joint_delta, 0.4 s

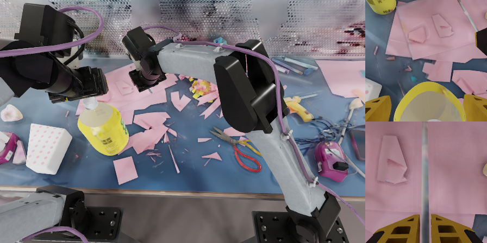R joints 46 139 118 -32 7 10, 439 159 79, 50 35 -79, 56 -83 -1, 6. L joints -10 59 57 -51 -14 -21, 272 260 212, 60 14 -79, 25 -97 2, 64. Camera -83 -3 566, 59 4 -81, 3 -100 -2

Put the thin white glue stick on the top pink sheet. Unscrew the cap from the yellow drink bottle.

R507593551554526519494 L558665668250607535502
